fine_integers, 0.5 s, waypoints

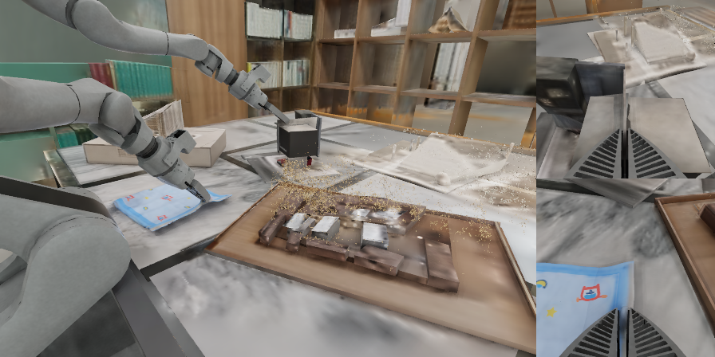R 396 76 51, 61 17 -78, 28 -96 0, 9. L 795 176 213, 74 -28 -62, -35 -94 1, 4. Camera 62 -642 433, 57 72 -39, 78 -62 0
39555,7636,5090,-28480,-4029,-10118,896,79495,17562,21300,26480,-4661,12848,371

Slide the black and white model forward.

43221,5622,20635,-27778,-4596,-11092,0,73409,20932,21782,25600,-6668,12441,0
